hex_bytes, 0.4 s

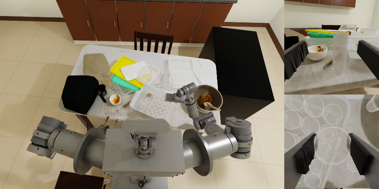R 290 1264 633, 3 97 26, 99 0 -13, 41. L -204 1253 467, 32 -6 95, 95 -1 -32, 72. Camera 1382, 2 87 48, 100 -2 0

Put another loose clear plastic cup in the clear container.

8462A78179627FC2BB998800800800800800800428
